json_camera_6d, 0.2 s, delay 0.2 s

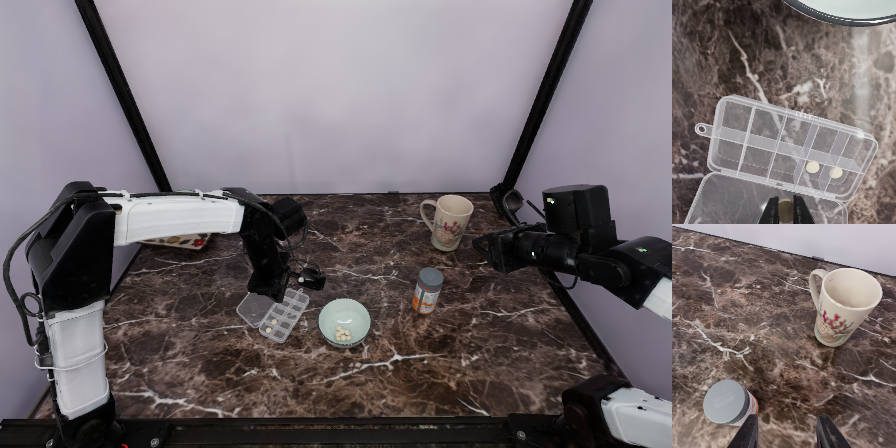R 292 35 628, -30 -6 95, 93 -24 28, 37. L -127 160 714, 11 77 63, -13 64 -76, 10. Camera 655, -1 -76 -65
{"right": {"position": [0.292, 0.035, 0.628], "rotation": [-0.210, -0.969, -0.129, 0.929, -0.239, 0.281], "gripper": 0.037}, "left": {"position": [-0.127, 0.160, 0.714], "rotation": [0.986, -0.006, -0.168, -0.125, 0.641, -0.757], "gripper": 0.010}}

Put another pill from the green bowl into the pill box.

{"right": {"position": [0.292, 0.035, 0.628], "rotation": [-0.211, -0.969, -0.130, 0.929, -0.240, 0.281], "gripper": 0.036}, "left": {"position": [-0.130, 0.173, 0.726], "rotation": [0.981, 0.005, -0.193, -0.151, 0.639, -0.754], "gripper": 0.007}}
